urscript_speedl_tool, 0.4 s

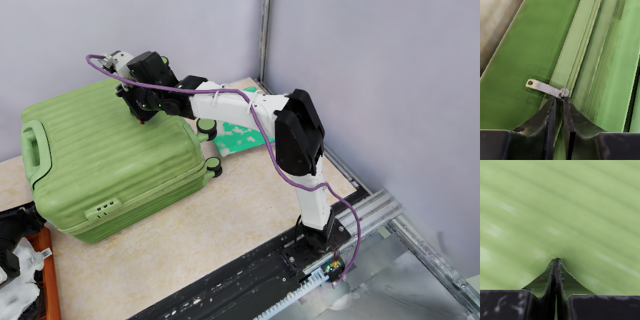R -290 484 529, -78 42 46, 50 -2 86, 0. L -533 629 336, -18 33 93, -12 -94 31, 7. Camera 753, 0 80 60, 100 0 0

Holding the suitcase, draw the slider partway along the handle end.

speedl(in_tool([0.000, 0.000, 0.000, 0.00, 0.00, 0.00]), a=5) # right
rq_move(255) # right
speedl(in_tool([-0.001, 0.000, 0.002, 0.01, 0.00, 0.00]), a=5) # left
rq_move(235) # left
